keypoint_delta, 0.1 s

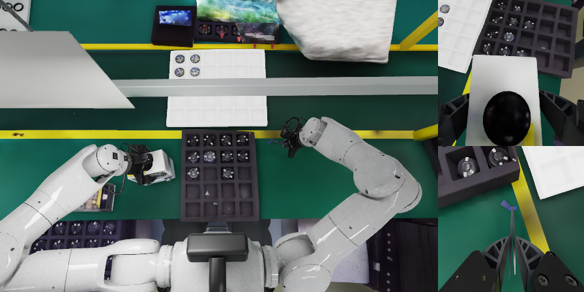R 302 1052 254, -23 97 8, 31 -1 95, 9. L -253 939 139, 35 93 9, 25 0 -97, 88. Camera 1113, 0 97 23, 100 0 0

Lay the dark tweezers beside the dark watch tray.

R497498495504501509498501491 L500500499489501540510501460
